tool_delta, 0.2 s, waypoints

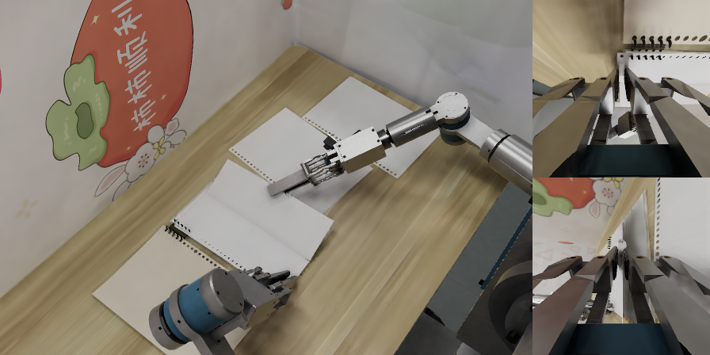R 21 906 669, -89 39 -23, 29 88 37, 8. L 37 928 488, 43 72 55, -79 1 61, 8. Camera 953, 0 79 61, 100 0 0

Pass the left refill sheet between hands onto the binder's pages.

R502497500500500500492 L496501496500500500492
